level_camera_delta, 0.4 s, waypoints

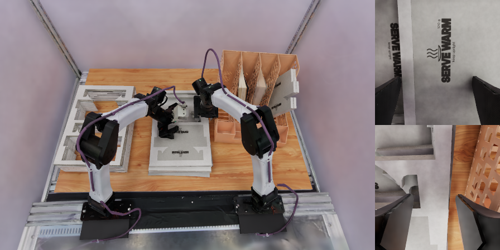R 95 875 538, -1 94 33, 100 0 1, 55. L -54 874 478, 64 77 -1, 2 -3 -100, 83. Camera 936, 1 87 49, 100 -2 0

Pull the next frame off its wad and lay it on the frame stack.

R500503499499499499499 L500506504502499502500
